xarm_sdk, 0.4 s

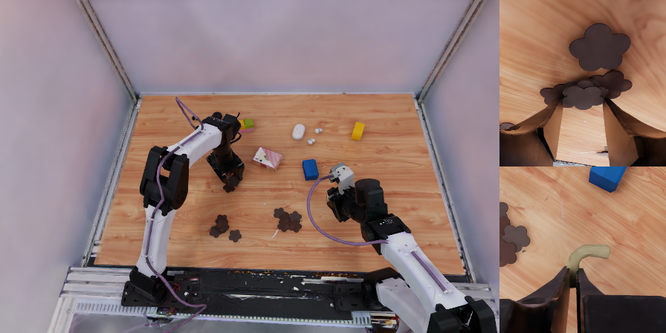R 253 -205 95, 67 43 -60, 55 -83 1, 9. L 373 104 18, -2 -1 -100, 58 -82 0, 40. Camera -144 -19 973, 51 6 -86, 2 -100 -5
right.set_servo_cartesian([252.8, -204.6, 94.8, 178.7, -52.9, 34.5])
right.set_gripper_position(82)
left.set_servo_cartesian([372.7, 104.4, 17.5, -179.9, 1.3, 35.4])
left.set_gripper_position(368)

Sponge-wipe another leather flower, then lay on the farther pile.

right.set_servo_cartesian([253.4, -204.4, 95.4, 178.6, -53.1, 34.6])
right.set_gripper_position(0)
left.set_servo_cartesian([371.8, 102.5, 20.5, -180.2, 2.0, 35.4])
left.set_gripper_position(493)
